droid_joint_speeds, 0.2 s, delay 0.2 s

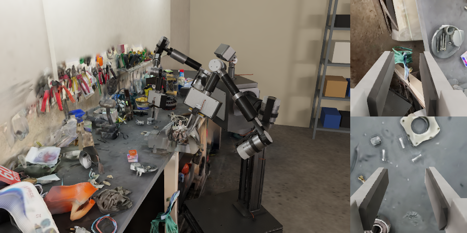R joints 31 67 -20 -101 108 73 55, 431 -209 112, 18 5 -98, 29 -96 0, 29. L joints -11 43 -40 -100 93 -117 87, 444 428 286, 43 -7 -90, 60 -72 34, 18. Camera 948 1616 805, -32 -88 -34, -94 34 0

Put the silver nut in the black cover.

[0.36, -0.40, -0.60, -0.40, 0.54, -0.04, 0.34, 0.66, 0.00, 0.00, 0.00, 0.00, 0.00, 0.00, 0.00, 0.79]
